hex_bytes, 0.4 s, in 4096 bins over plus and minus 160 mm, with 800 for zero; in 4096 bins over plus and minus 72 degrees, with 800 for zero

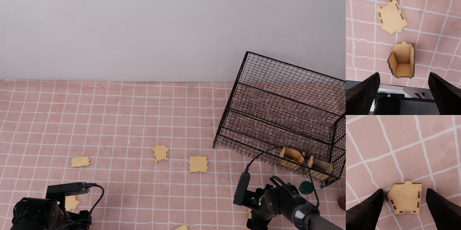R 246 926 167, -1 100 2, 37 -1 93, 65. L -268 854 118, -1 100 -1, 99 1 12, 76. Camera 939, 0 88 47, 100 -1 0

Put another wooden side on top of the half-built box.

7FE7FD7FD8037F880096A8008008008008008003C2
